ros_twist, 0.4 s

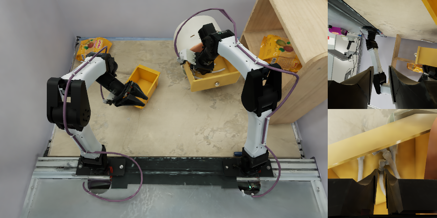R 426 -136 115, 18 29 -94, 98 -2 18, 14. L 233 130 166, -31 -69 -65, 95 -26 -18, 33. Camera -168 31 879, 46 1 -89, 1 -100 -1

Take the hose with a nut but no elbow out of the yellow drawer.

right_twist: {linear: {x: -0.008, y: -0.002, z: 0.006}, angular: {x: 0.01, y: 0.02, z: 0.00}}
right_gripper: {position: 0.000}
left_twist: {linear: {x: 0.000, y: 0.000, z: 0.000}, angular: {x: 0.00, y: 0.00, z: 0.00}}
left_gripper: {position: 0.033}
